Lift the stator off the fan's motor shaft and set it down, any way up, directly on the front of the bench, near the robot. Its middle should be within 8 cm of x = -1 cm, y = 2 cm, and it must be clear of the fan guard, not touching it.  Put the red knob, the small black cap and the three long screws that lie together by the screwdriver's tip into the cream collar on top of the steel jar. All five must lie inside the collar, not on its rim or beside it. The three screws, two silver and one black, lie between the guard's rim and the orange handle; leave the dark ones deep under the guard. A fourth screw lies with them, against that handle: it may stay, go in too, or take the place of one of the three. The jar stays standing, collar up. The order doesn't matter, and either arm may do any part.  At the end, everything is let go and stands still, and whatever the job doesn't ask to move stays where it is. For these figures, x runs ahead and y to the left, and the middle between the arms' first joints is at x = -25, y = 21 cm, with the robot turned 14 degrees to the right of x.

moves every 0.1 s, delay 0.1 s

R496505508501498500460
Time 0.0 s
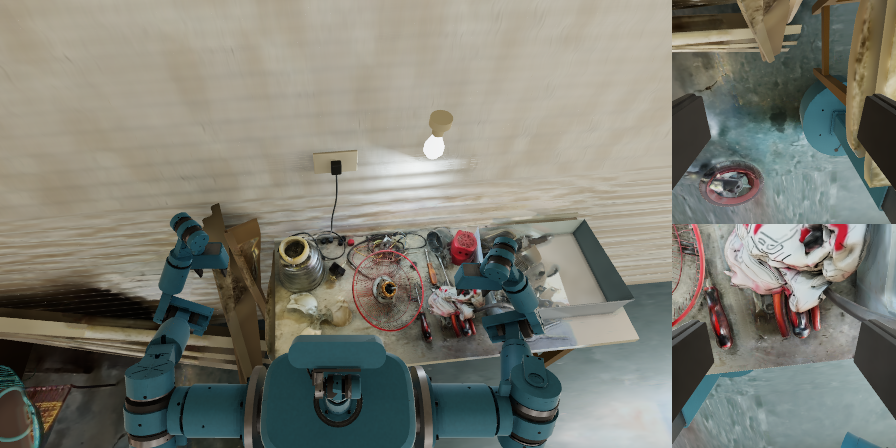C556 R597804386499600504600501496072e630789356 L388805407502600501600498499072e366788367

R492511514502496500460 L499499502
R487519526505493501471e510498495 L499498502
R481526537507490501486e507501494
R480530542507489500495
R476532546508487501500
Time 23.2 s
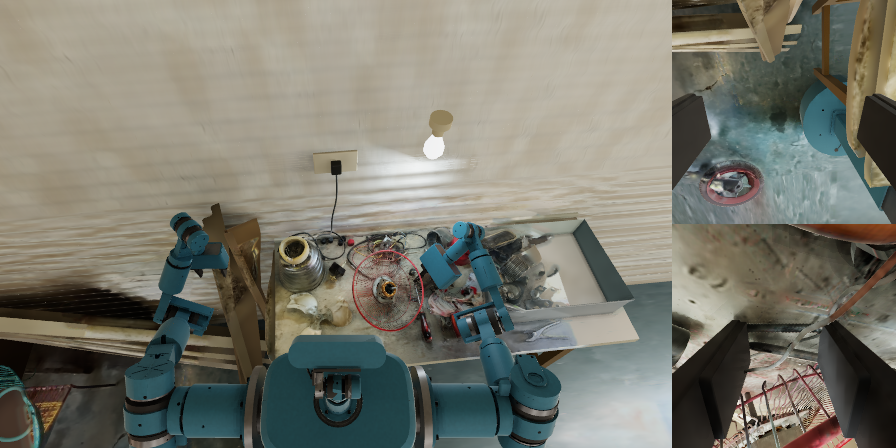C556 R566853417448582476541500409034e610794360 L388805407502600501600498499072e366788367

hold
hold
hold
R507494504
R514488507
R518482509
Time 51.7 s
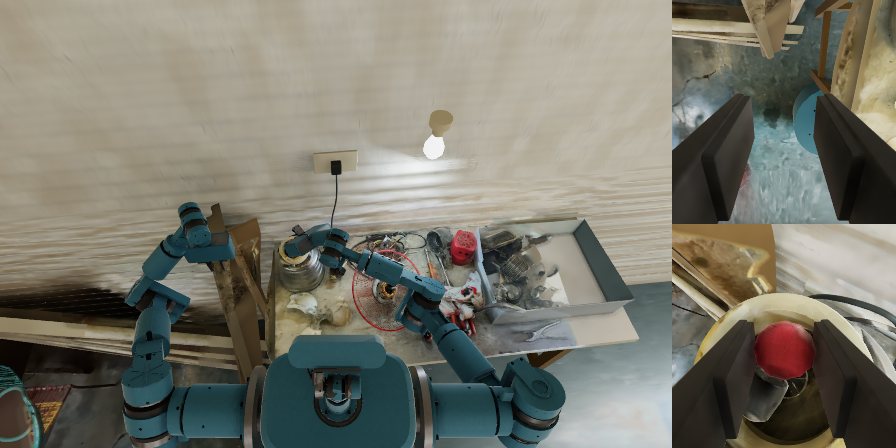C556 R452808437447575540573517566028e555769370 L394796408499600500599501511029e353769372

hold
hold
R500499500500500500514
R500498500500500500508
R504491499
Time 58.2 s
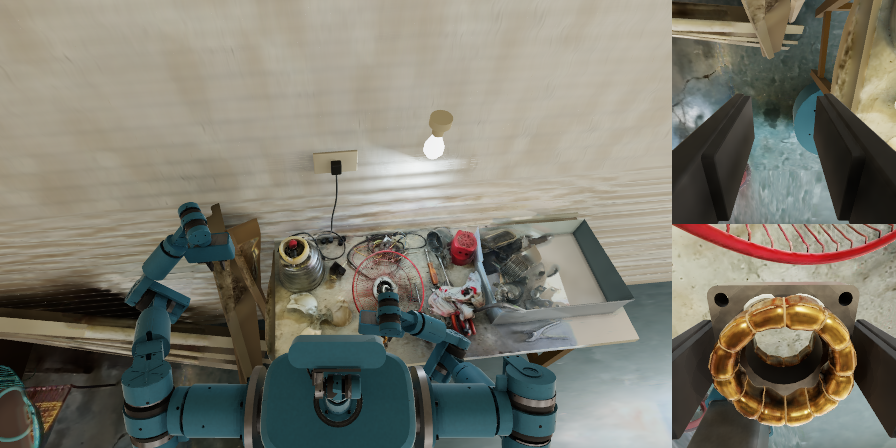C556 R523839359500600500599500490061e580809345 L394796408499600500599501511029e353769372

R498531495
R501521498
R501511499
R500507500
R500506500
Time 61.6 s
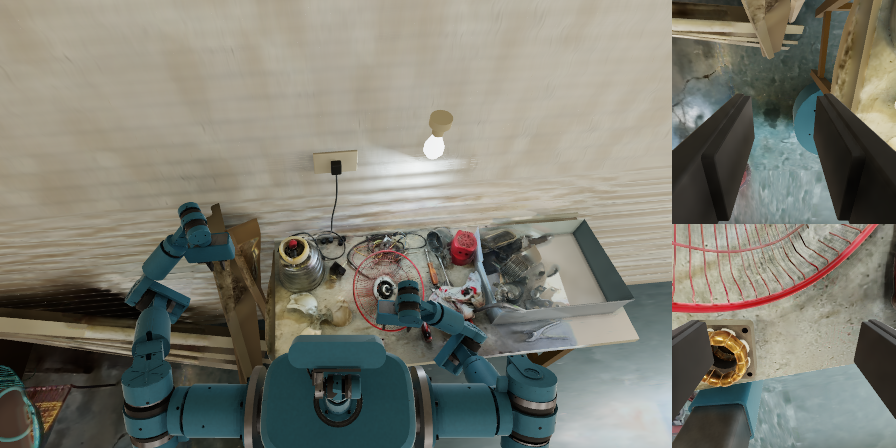C556 R539831368501600500599499489072e590805351 L394796408499600500599501511029e353769372

hold
hold
hold
hold
hold
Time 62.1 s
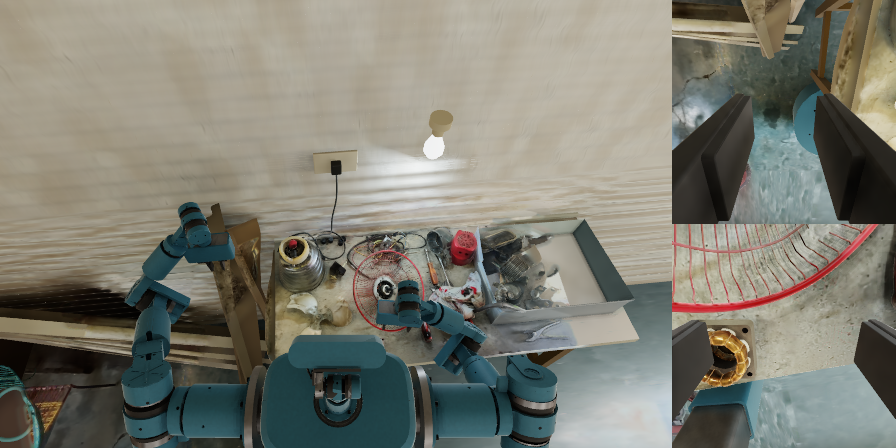C556 R539831368501600500599499489072e590805351 L394796408499600500599501511029e353769372

hold
hold
hold
hold
hold
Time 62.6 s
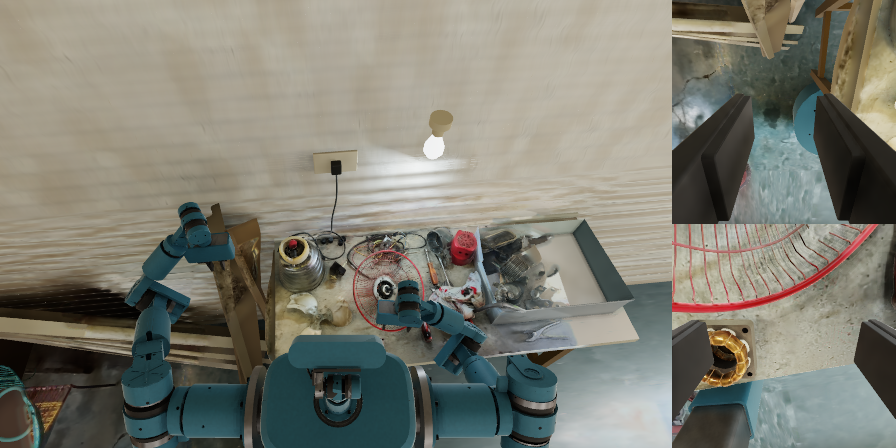C556 R539831368501600500599499489072e590805351 L394796408499600500599501511029e353769372

done
